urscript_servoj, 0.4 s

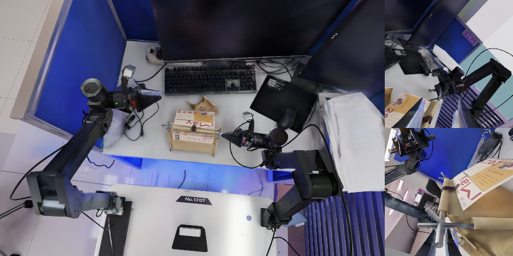R joints 9 108 29 80 -78 63, 287 -99 146, 9 100 0, 45 -4 -89, 8. L joints 2 88 55 34 79 -42, 358 141 298, 20 -98 1, -71 -13 69, 39. Camera 71 13 906, 30 1 -96, 8 -100 1
servoj([0.1540, 1.8794, 0.5028, 1.3975, -1.3610, 1.0952]) # right
rq_move(233) # right
servoj([0.0270, 1.5400, 0.9516, 0.5948, 1.3803, -0.7297]) # left
rq_move(142) # left

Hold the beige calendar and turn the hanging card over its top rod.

servoj([0.1547, 1.8733, 0.4997, 1.3793, -1.3590, 1.0987]) # right
rq_move(139) # right
rq_move(138) # left
